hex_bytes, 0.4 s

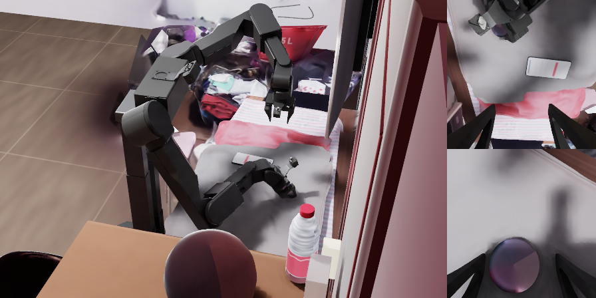R 251 1448 1652, 60 76 24, 37 -1 -93, 80. L 208 1200 1761, 0 100 0, -98 0 22, 61. Base. Camera 1478, 0 61 80, 100 0 0

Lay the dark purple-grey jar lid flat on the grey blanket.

7EF7A570781D766832334800800800800800800643800800800
